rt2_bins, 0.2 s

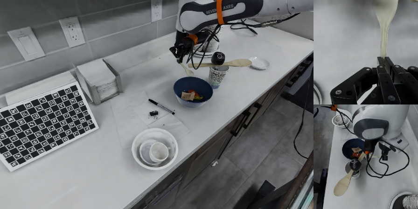R 772 45 91, 8 -3 -100, 19 98 -1, 10. Camera 256 618 570, 53 -43 -73, -63 -78 1

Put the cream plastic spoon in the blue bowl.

0 122 148 131 122 121 141 255
